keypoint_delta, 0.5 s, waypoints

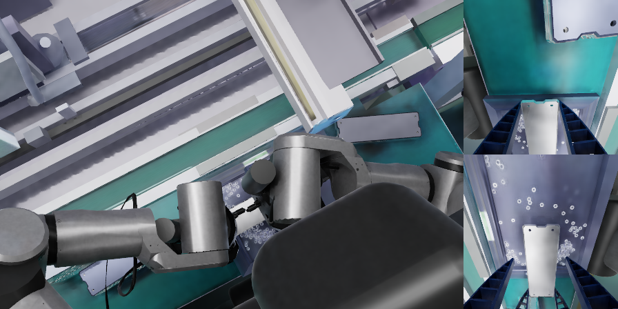R 56 1077 83, -9 100 -4, 48 0 -88, 74. L -29 1099 34, 3 100 1, -47 1 88, 52. Camera 1145, 0 99 16, 100 0 0

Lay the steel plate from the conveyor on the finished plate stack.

R501524499519502467485500528 L500500500506500489494500511
